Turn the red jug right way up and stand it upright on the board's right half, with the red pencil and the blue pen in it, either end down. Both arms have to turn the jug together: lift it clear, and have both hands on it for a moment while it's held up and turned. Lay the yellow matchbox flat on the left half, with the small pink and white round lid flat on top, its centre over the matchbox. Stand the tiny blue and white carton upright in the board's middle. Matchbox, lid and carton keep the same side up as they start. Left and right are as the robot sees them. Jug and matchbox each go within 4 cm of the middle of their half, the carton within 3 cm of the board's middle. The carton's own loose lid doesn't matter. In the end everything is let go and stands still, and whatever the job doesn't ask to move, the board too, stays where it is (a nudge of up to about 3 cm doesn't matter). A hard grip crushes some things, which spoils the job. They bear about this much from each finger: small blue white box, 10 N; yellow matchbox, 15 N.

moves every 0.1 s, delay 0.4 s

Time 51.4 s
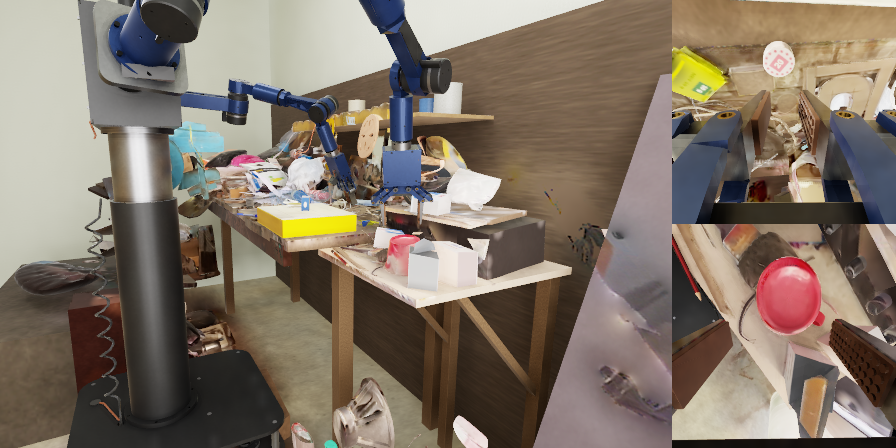C510 R541543481508596528599494491074 L517545608535590526454492589028

L500508500494493502500
L499508499494493501500
L499509499493493501500
L499509500493493502500
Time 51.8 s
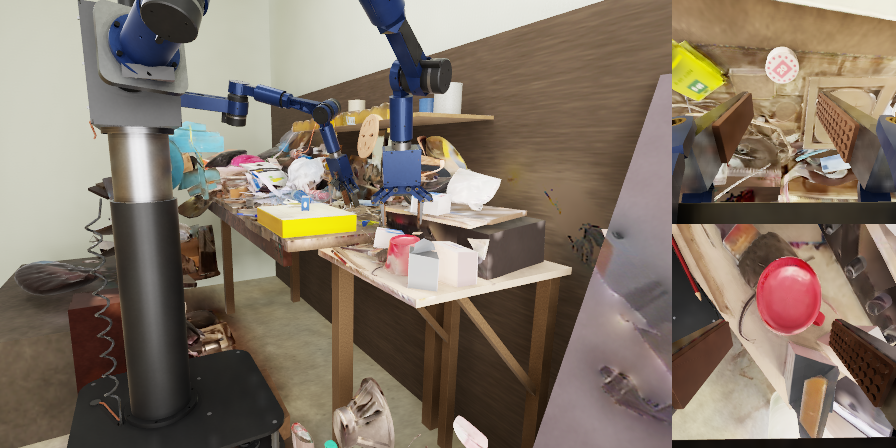C510 R541543481508596528599494491074 L517548608531593521446499584052

L499509500494493502500
L499510499496495501500
L499511499497497501500
L500510500
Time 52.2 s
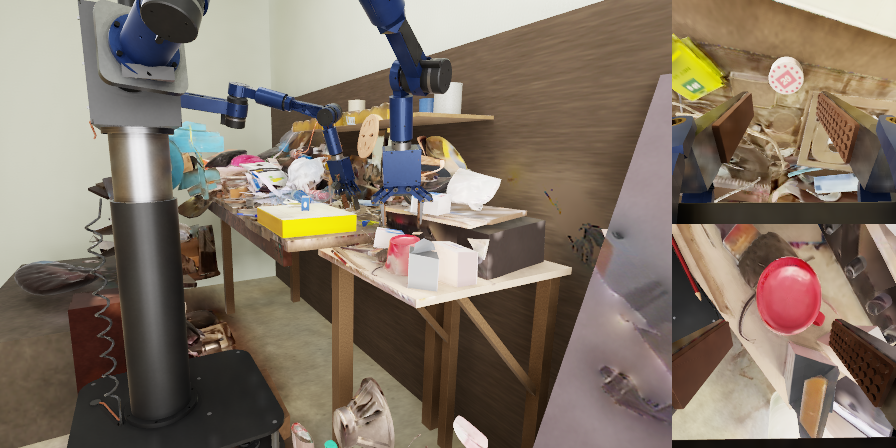C510 R541543481508596528599494491074 L516552607527595515438505578052

L500509500
L499509499
L499508500
L500508500
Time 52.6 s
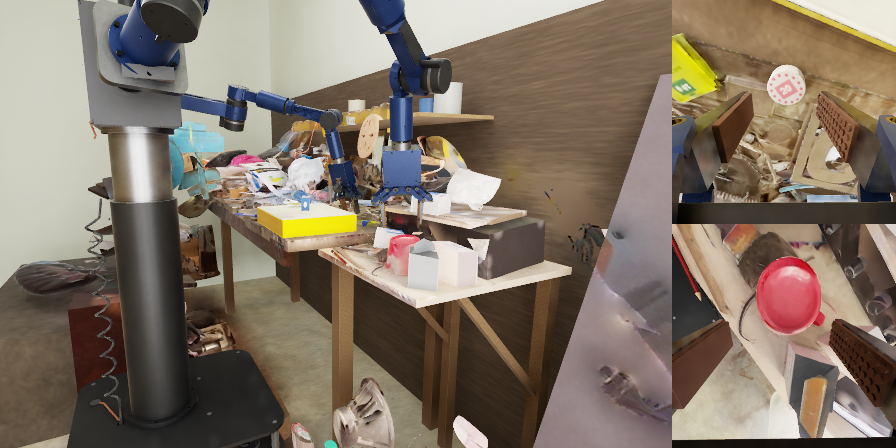C510 R541543481508596528599494491074 L516556607524596511433509574052

L500509500
L500505499500500500495
L500501499500500500495
L500500500500500500495
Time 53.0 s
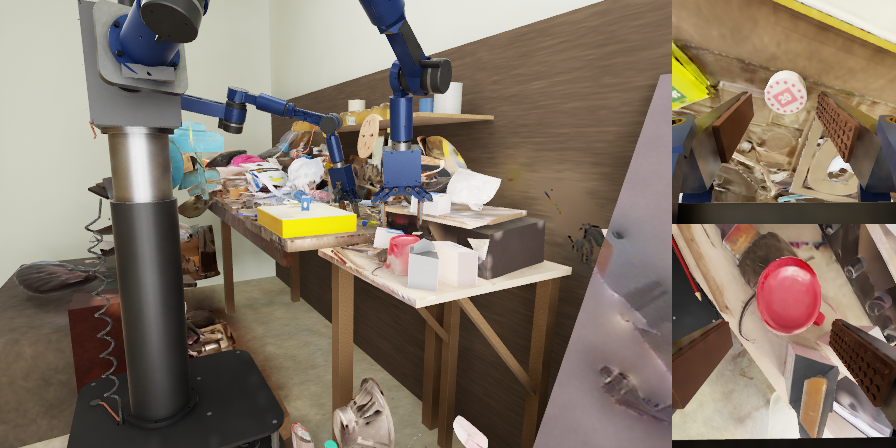C510 R541543481508596528599494491074 L516559607524596511433509573052

L500500500500500500492
L500500500500500500492
L500500500500500500492
L500500500500500500492
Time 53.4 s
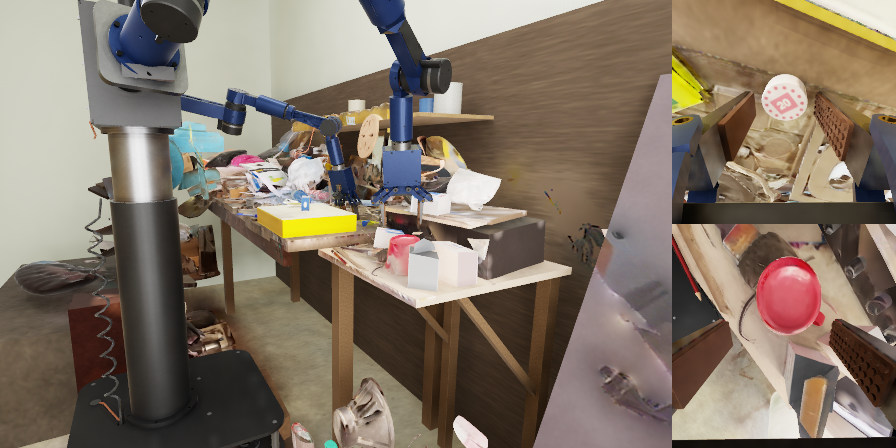C510 R541543481508596528599494491074 L516561607524596511433509573048

L500500500500500500492
L500500500500500500492
L500500500500500500492
L500500500500500500495
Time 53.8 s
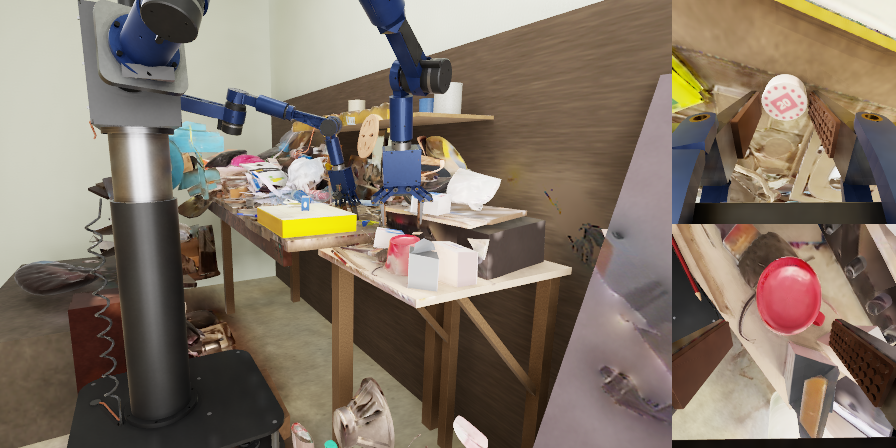C510 R541543481508596528599494491074 L516561607524596511433509573039

L500500500500500500495
L500501500500500500506
hold
L499495500
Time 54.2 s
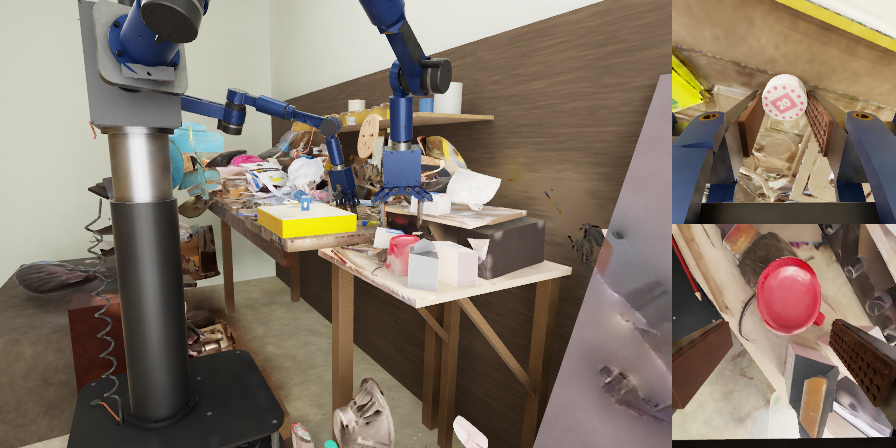C510 R541543481508596528599494491074 L516561607524596511433509573034

L500490500
L501487501
L501487500
L500487501
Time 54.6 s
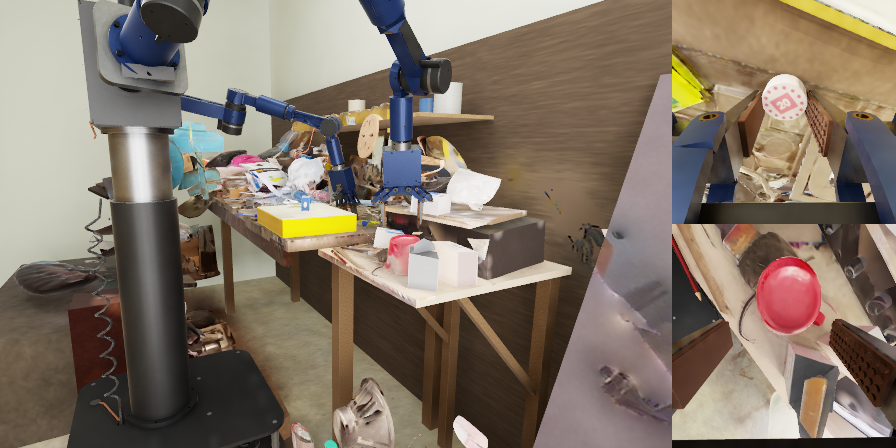C510 R541543481508596528599494491074 L516561607524596511433509573034

L500487500
L501487501
L501486501
L501487500
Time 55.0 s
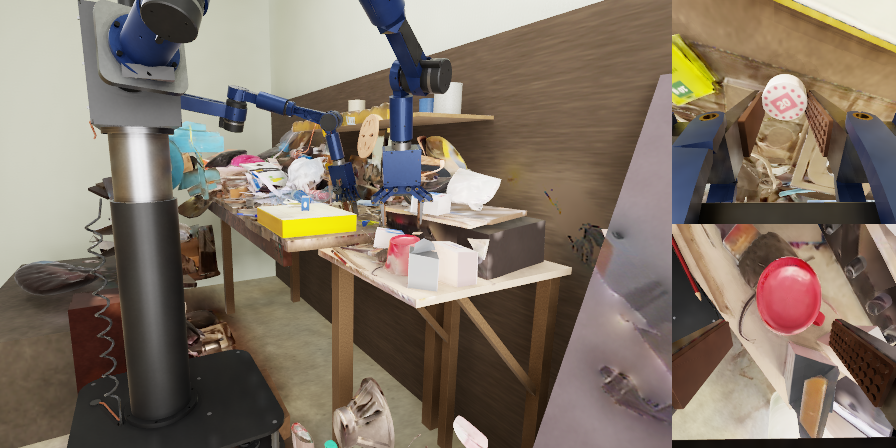C510 R541543481508596528599494491074 L516556607524596511433509573034

L501487500
L500492500
L500498501
hold
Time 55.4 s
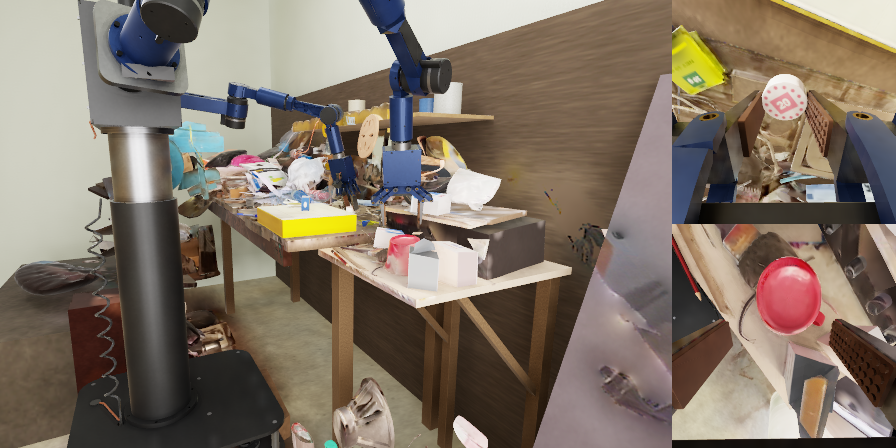C510 R541543481508596528599494491074 L516550607524596511433509573034

hold
hold
L500499500500501500500
L498498501500504500500
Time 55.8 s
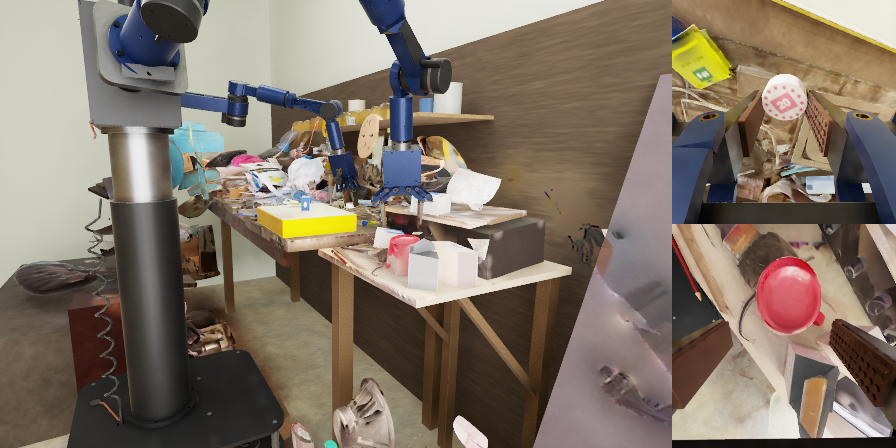C510 R541543481508596528599494491074 L516548607525596511433509573034

L494496502500509501500
L490494504500514502500
L486492505500518502500
L482490505500521502500
L478487505500523502500
L474486504499525501500
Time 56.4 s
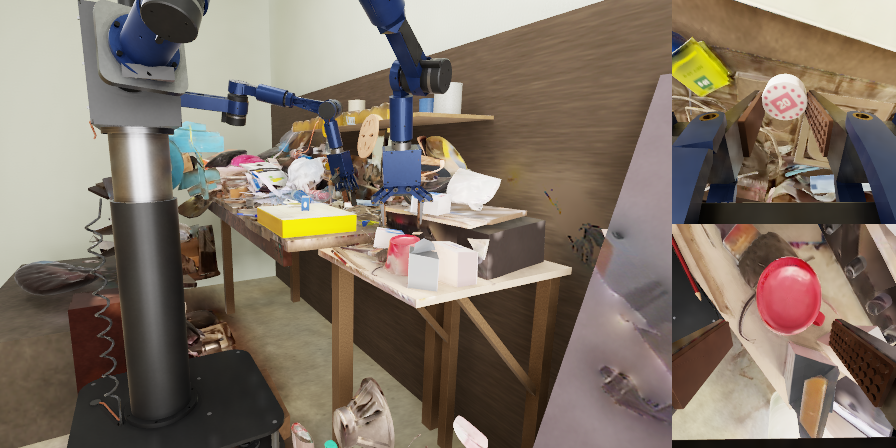C510 R541543481508596528599494491074 L514547608524597509440508580034

L469485504499527501500
L465485503499527501500
L462484501499527500500
L460484499499527499500
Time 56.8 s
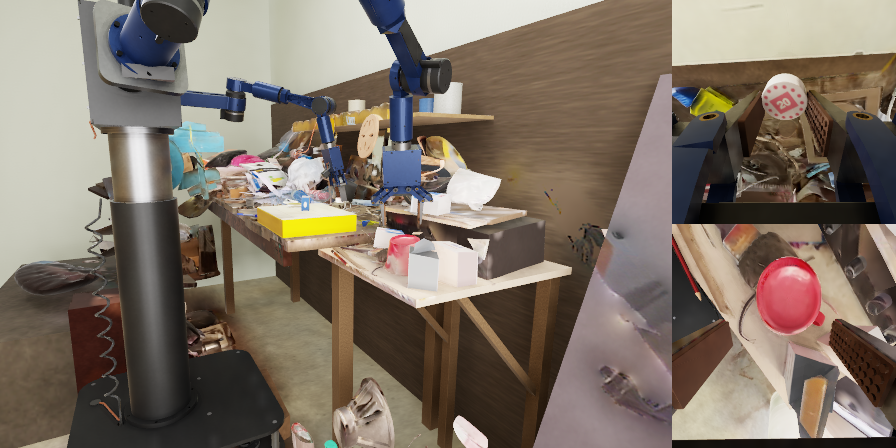C510 R541543481508596528599494491074 L506542609523597500470507595034

L459484498499526499500
L459485497499523498500
L462486496499521498500
L466488496499519498500
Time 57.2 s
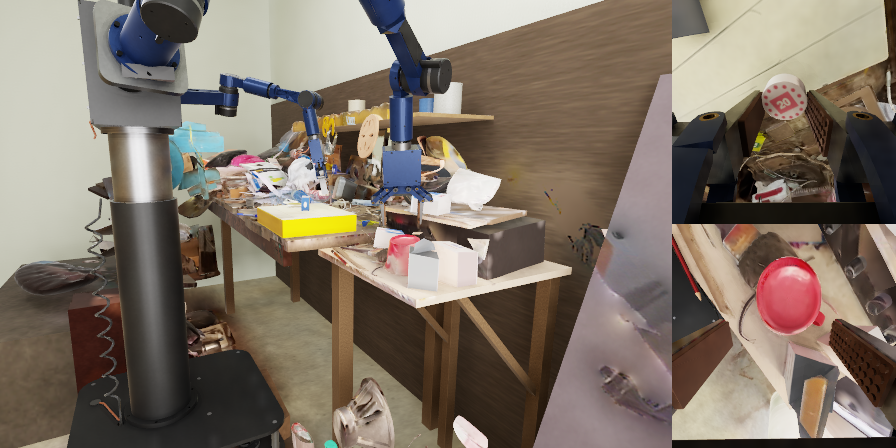C510 R541543481508596528599494491074 L490536608520597490512508599034

L472490496499515499500
L478493497499510499500
L487496498499506499500
L495498500
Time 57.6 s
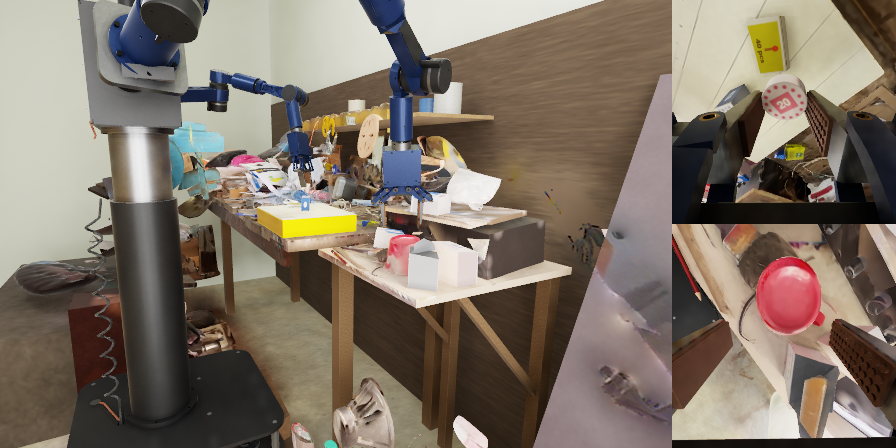C510 R541543481508596528599494491074 L474530606518597482546509589035

hold
hold
hold
hold
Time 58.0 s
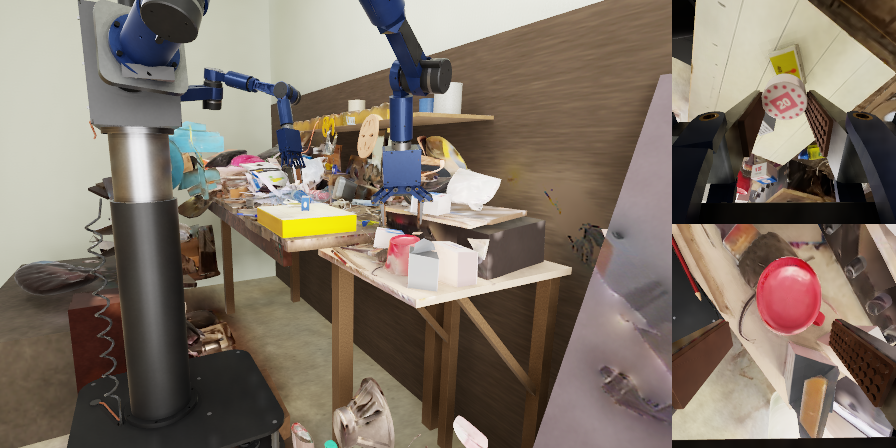C510 R541543481508596528599494491074 L467527605516596478557509582035

L501506499
L501512499
L500513499
L500513499
L501513499
L501514499
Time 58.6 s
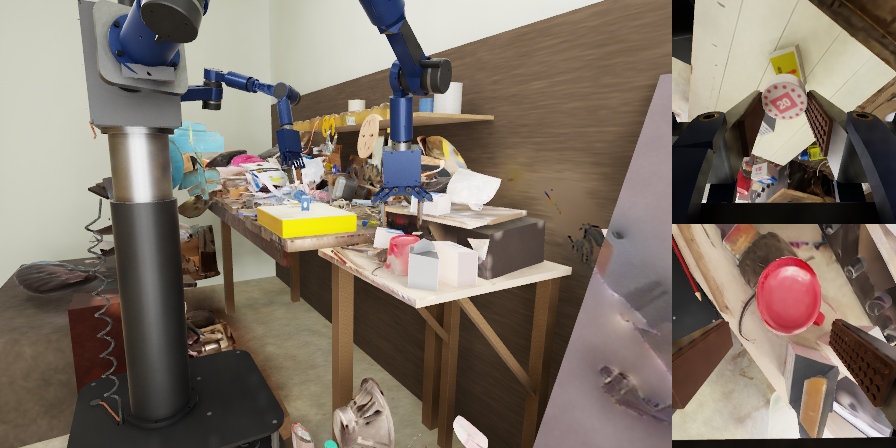C510 R541543481508596528599494491074 L466528605516596478557509581035

L500514499
L500514499
L500513499
L499513500
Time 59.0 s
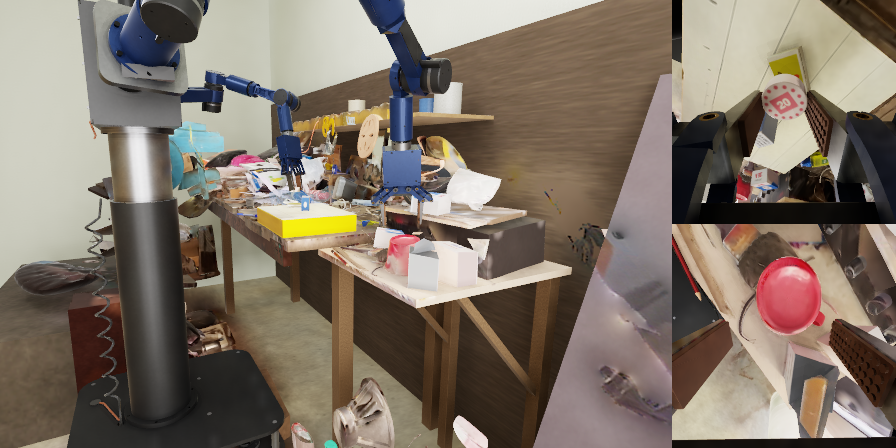C510 R541543481508596528599494491074 L466534604516596478558509581035

L499508500
L500506500
L500507500
L499505500
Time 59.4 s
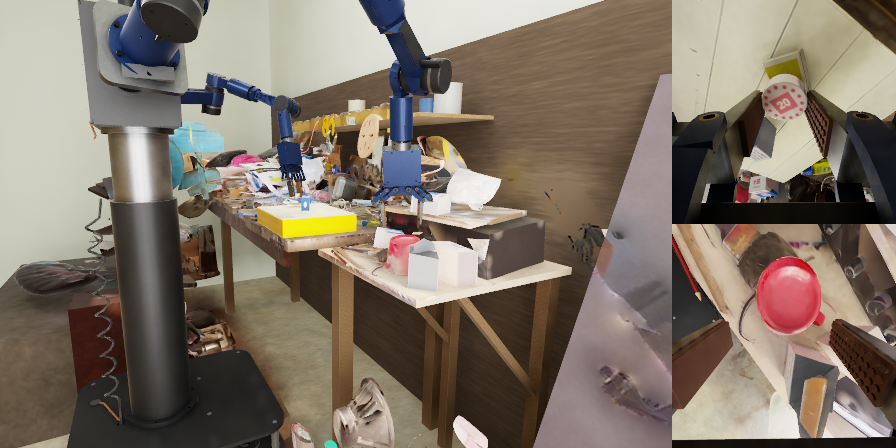C510 R541543481508596528599494491074 L467539604516596478558509581035

L500502500
L500501499500500500518
L500501499500500500518
L500500500500500500515
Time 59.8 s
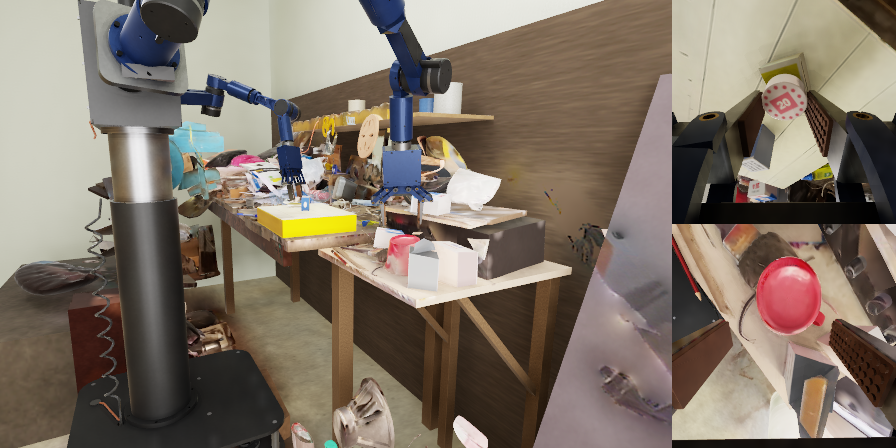C510 R541543481508596528599494491074 L466542604516596478558509581035

hold
L500495500
L500491500
L500488500
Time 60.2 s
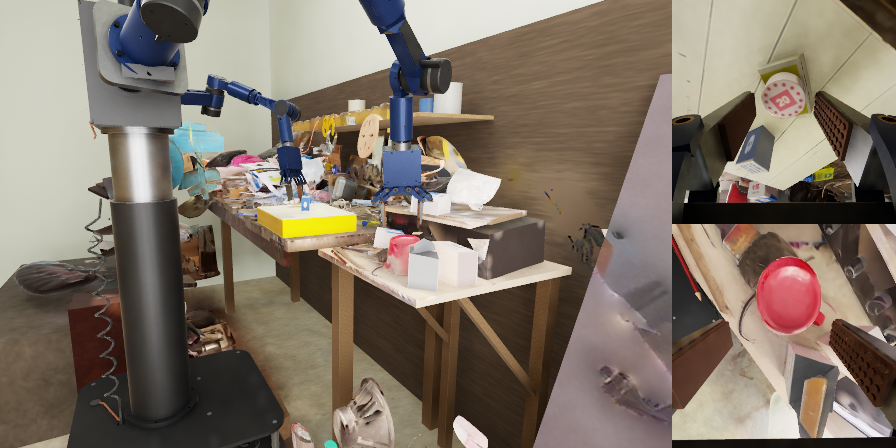C510 R541543481508596528599494491074 L467543604516596478558509581050

L501488500
L501488500
L501488500
L500488500
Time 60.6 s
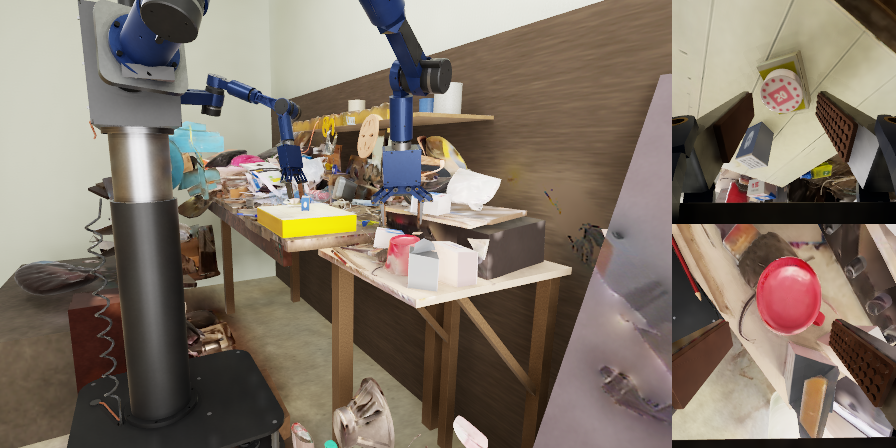C510 R541543481508596528599494491074 L467541604516596478558509581051

L500488500
L501493500
L501498500
hold
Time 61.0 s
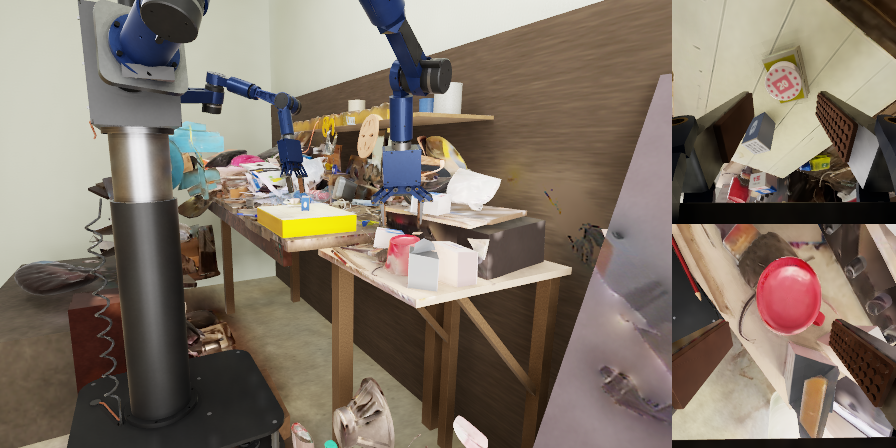C510 R541543481508596528599494491074 L467536604516596478558509581052

hold
L498500499499499501500
L492501496498498503500
L485503491495495506500
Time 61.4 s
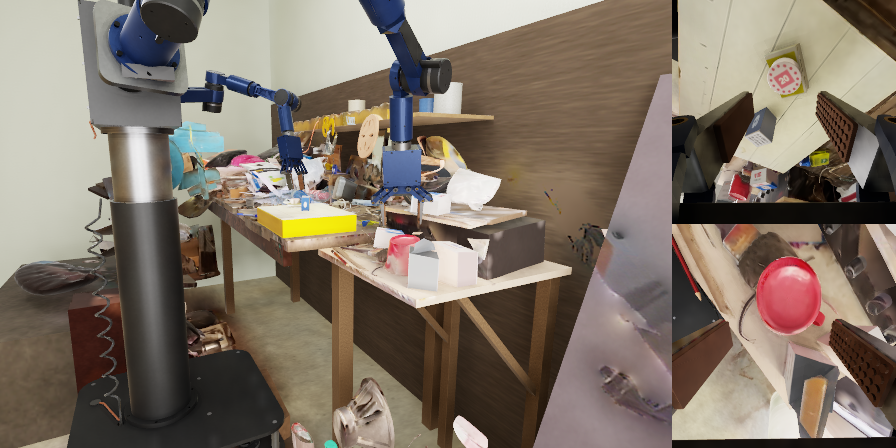C510 R541543481508596528599494491074 L467533604516596478558509581052

L478503485492493509500
L472502480490491511500
L468500476488489514500
L464497473486488517500
L461493469484486519500
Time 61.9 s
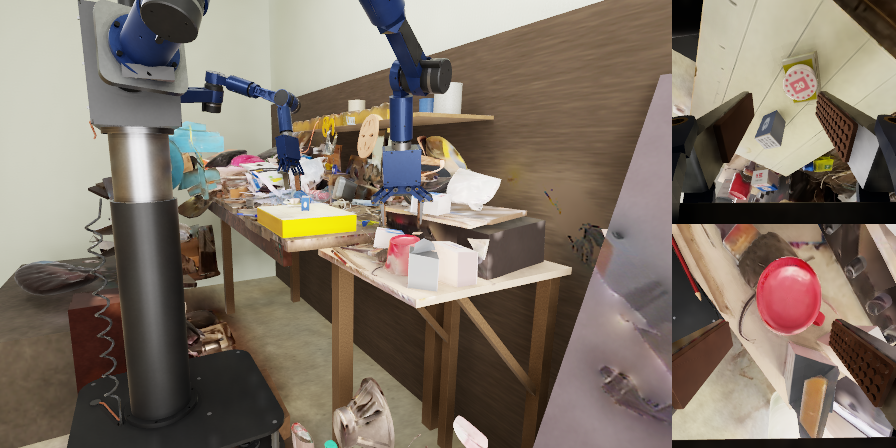C510 R541543481508596528599494491074 L463534601512596473552517583052

L461487467483485521500
L462481466483484523500
L465474466482484524500
L470466467480484525500
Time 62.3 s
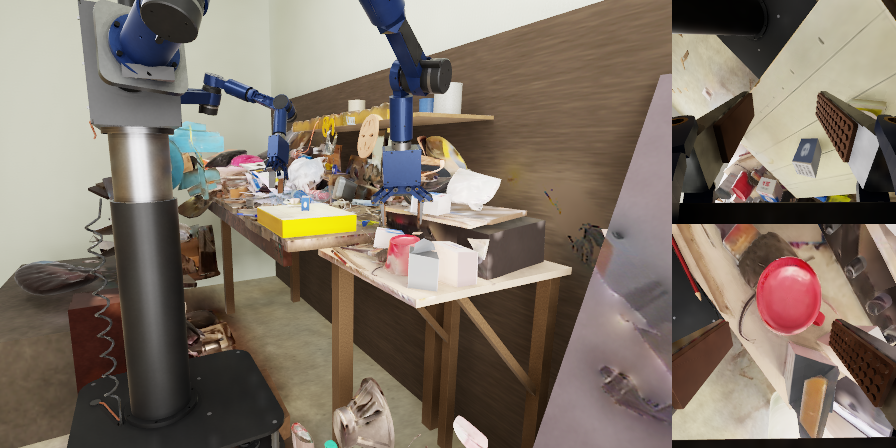C510 R541543481508596528599494491074 L448533590496590456531543585052

L476460470480483527500
L482455474479483528500
L490451479478484528500
L497448485478485528500
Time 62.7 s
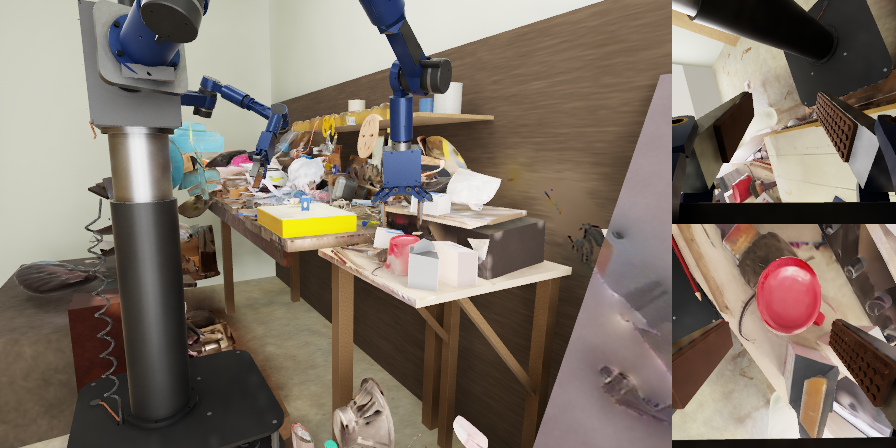C510 R541543481508596528599494491074 L433523575482570431491569572052

L505447492479485527500
L511448501479485526500
L516450508478486525500
L521453515478487524500
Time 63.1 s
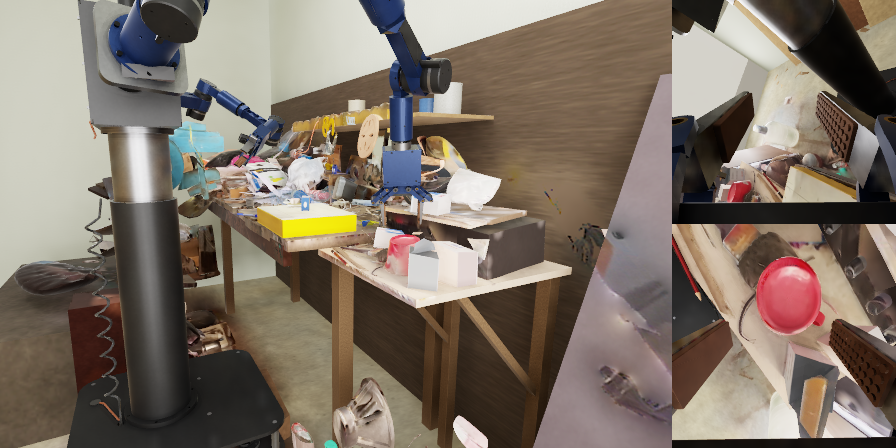C510 R541543481508596528599494491074 L427502564479535408446574540052

L524458522479488523500
L525463527479489521500
L525469530480489518500
L524475532482490516500
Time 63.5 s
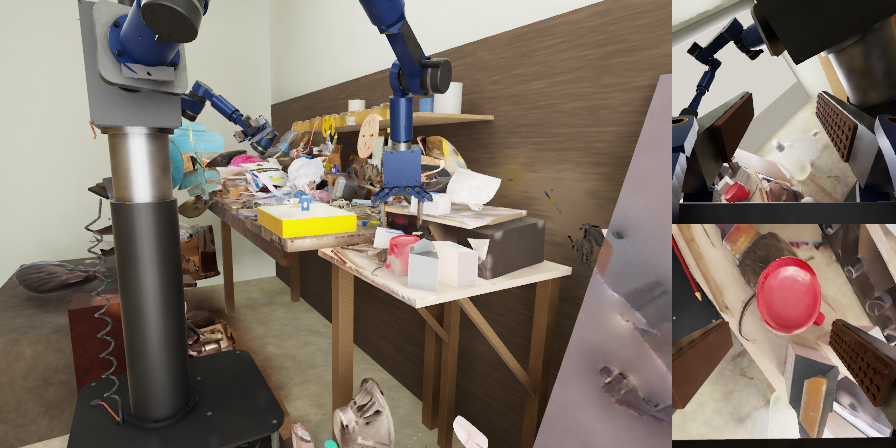C510 R541543481508596528599494491074 L432479565494497400415553503052

L522480533484491515500
L520485532486492512500
L516489529488494510500
L512492523490495508500
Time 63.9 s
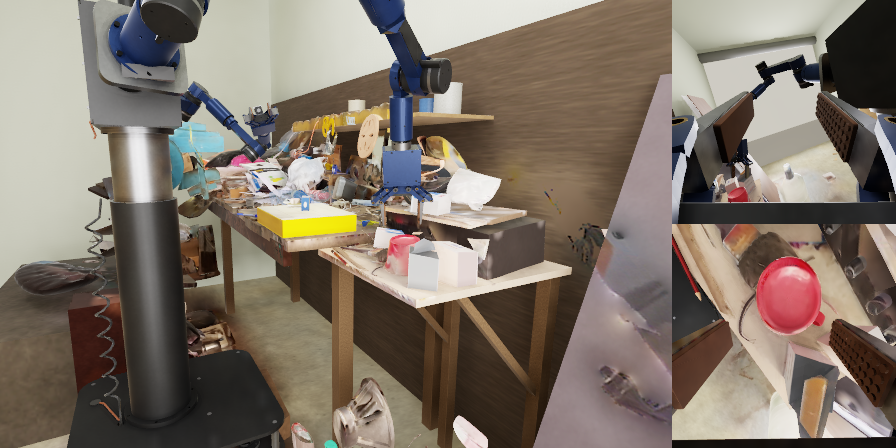C510 R541543481508596528599494491074 L443464577516468407406523476052

L509495517493496505500
L505498510496498503500
L502500504
hold
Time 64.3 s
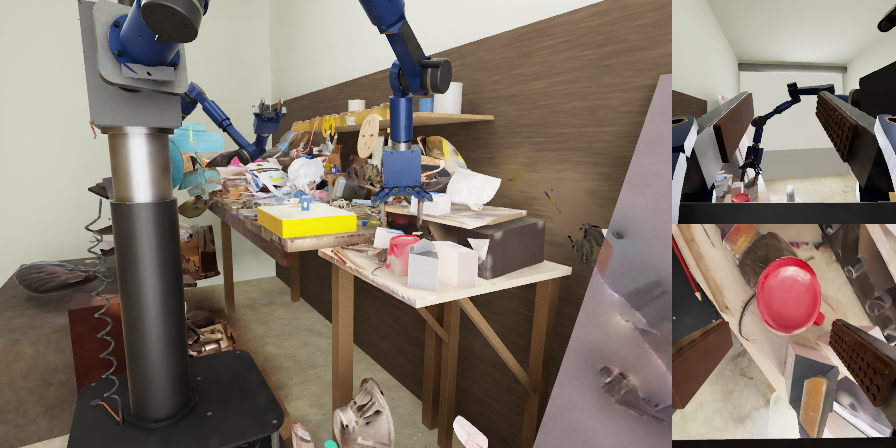C510 R541543481508596528599494491074 L451458589532454417407500464052

hold
hold
hold
R501506500498503501500
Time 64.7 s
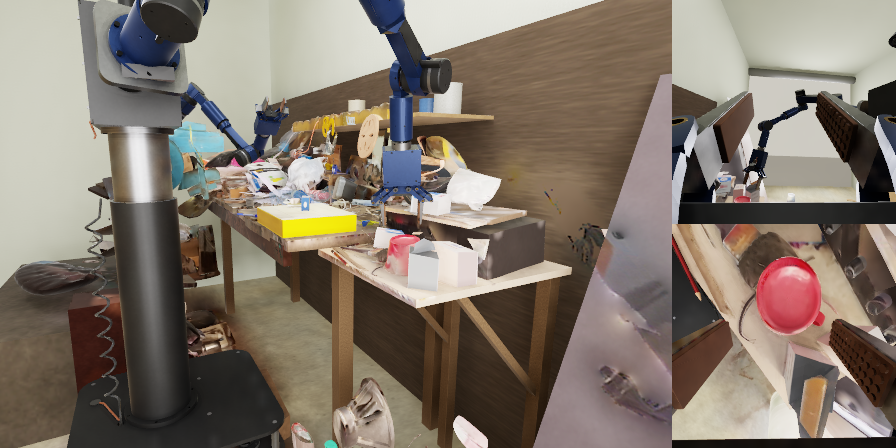C510 R541543481508596528599494491074 L452457593536451421408495462052

R503511501497506501500
R504513503497506501500
R504513503497507501500
R503513503498507501500
R503513502498506501500
R502514501498503501500
R500514501
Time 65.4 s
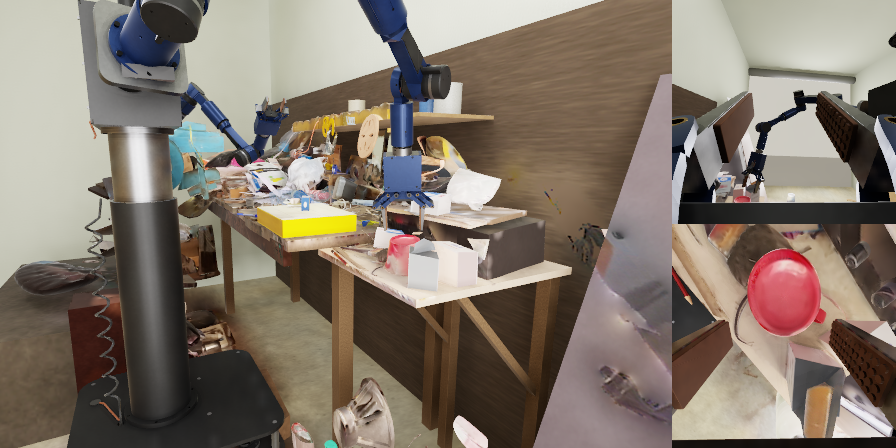C510 R542547481509597524598495483074 L452457593536451421408495462052

R499514500
R499514500
R500513500
R500511500
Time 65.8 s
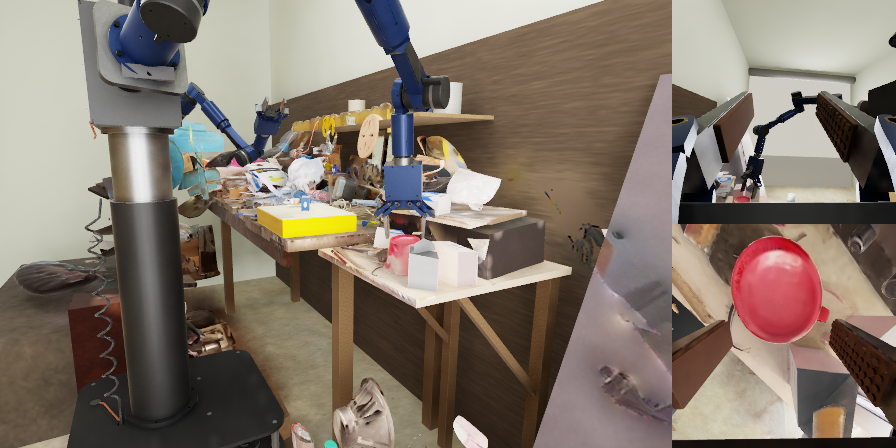C510 R544553482509598520597496476074 L452457593536451421408495462052

R500506503
R501502506
R501500508
R501500509
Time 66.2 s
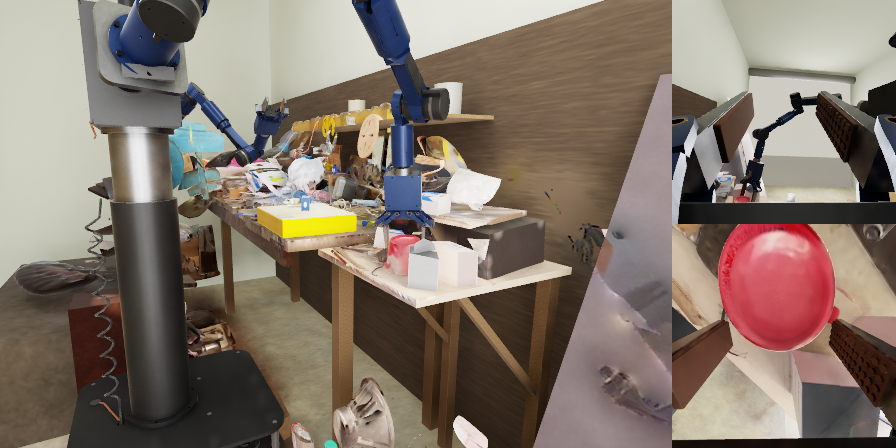C510 R543558482509598520597496476074 L452457593536451421408495462052

R501500505500500500493
R500500502500500500493
R500500500500500500493
hold
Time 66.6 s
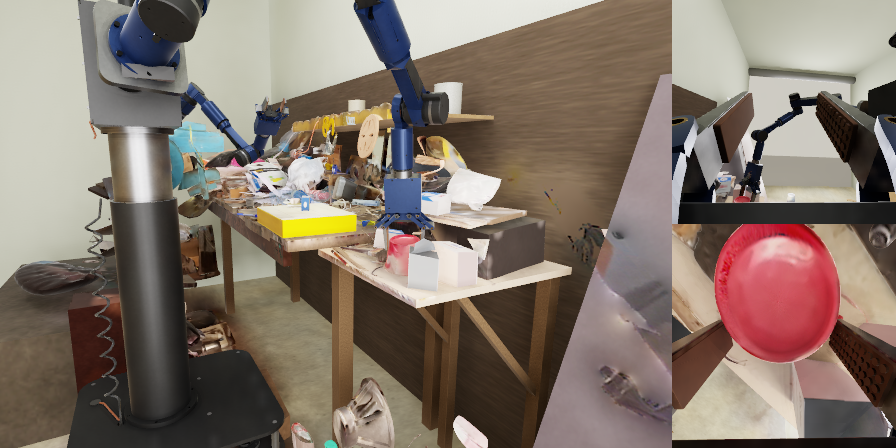C510 R544559484509598520597496477074 L452457593536451421408495462052

hold
R500494500
R500488500
R501491500
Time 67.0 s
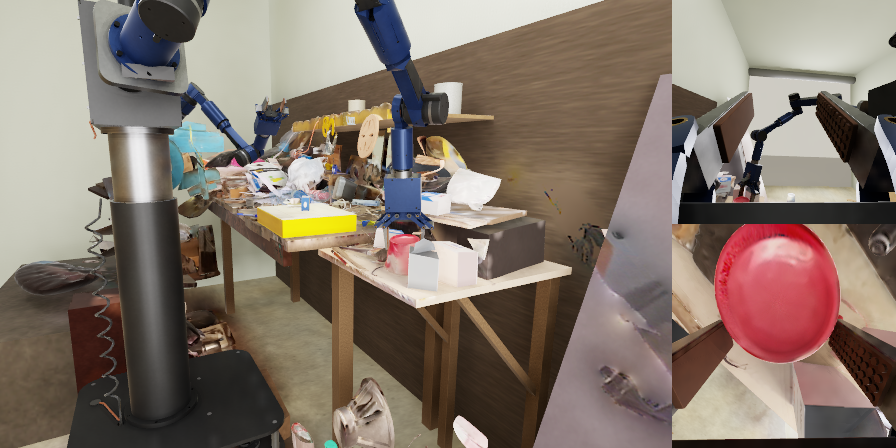C510 R544559485509598520597496477074 L452457593536451421408495462052

R499491500
R497488500
R499492500
R497492500
R494489499
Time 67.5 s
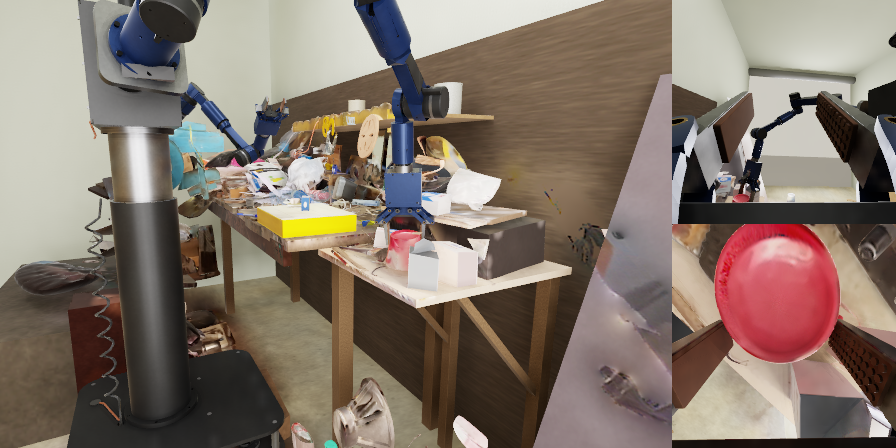C510 R544556485509598520597496477074 L452457593536451421408495462052

R496493500
R496493500
R493490499
R496493499
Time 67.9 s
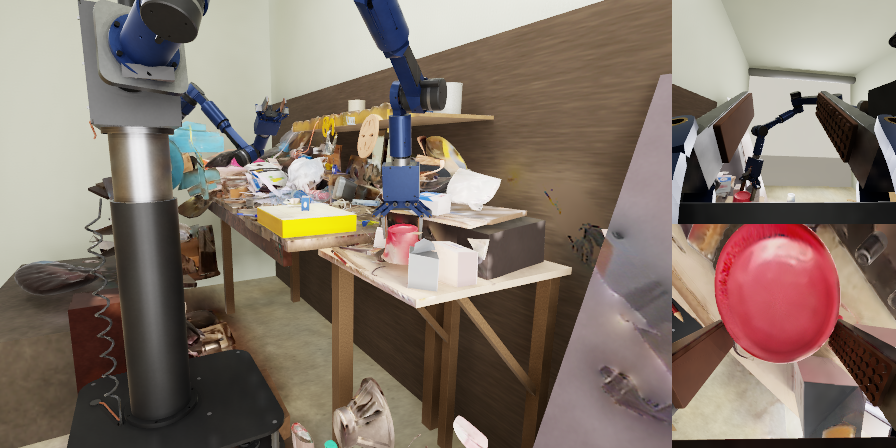C510 R542552485508598520597496477074 L452457593536451421408495462052

R496493500
R493491500
R495493500
R495493499
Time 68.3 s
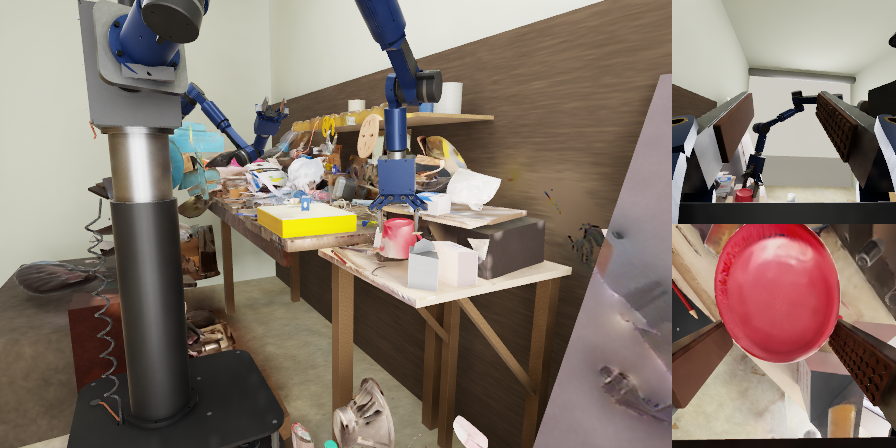C510 R540549485508598520597496477074 L452457593536451421408495462052

R493490499
R496493500
R496493500
R493491499
